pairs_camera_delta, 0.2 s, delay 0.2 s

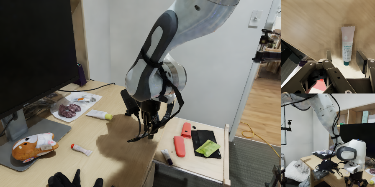R 31 154 772, -4 88 47, -30 -46 84, 46. Camera 519, 5 -88 -46

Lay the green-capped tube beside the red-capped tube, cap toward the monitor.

position x=-6 y=+5 z=+13 rotation rx=-0.3 ry=-1.1 rz=-0.1 grip=-1
